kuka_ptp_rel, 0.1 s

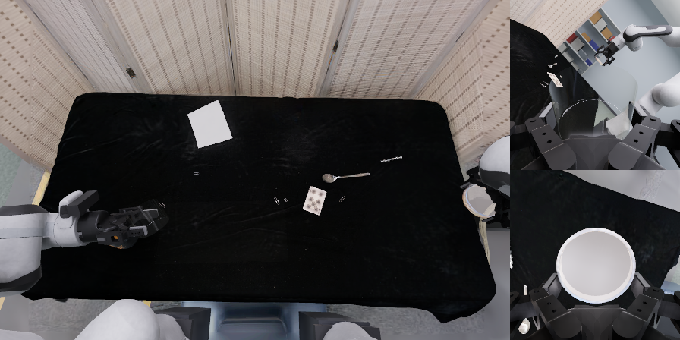R joints -15 -7 -25 -142 -5 135 -9, 358 -542 205, 0 0 -100, -95 -31 0, 82. L joints 53 17 -5 -148 -49 82 74, 285 265 192, 13 -99 -1, -66 -9 75, 80. Camera 133 -9 861, 41 2 -91, 4 -100 -1

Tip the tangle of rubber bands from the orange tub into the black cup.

R: GRIP(42.0)
L: PTP_REL {A1 -0.87, A2 -0.85, A3 -0.98, A4 -1.39, A5 -1.33, A6 1.44, A7 2.13}
L: GRIP(40.5)
